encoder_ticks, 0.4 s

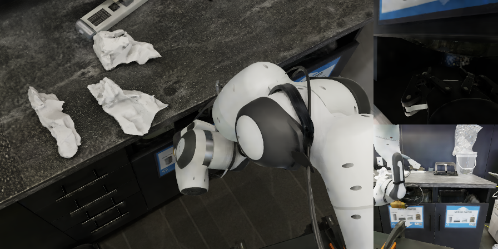R joints 6 68 14 -101 -158 106 153, 706 158 -117, 97 -15 -19, 12 98 -16, 89. Camera 104 291 865, 45 -11 -89, -23 -97 0
2118,2823,2210,904,255,3250,3794,89

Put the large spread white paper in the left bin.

2117,2815,2210,894,258,3253,3791,89
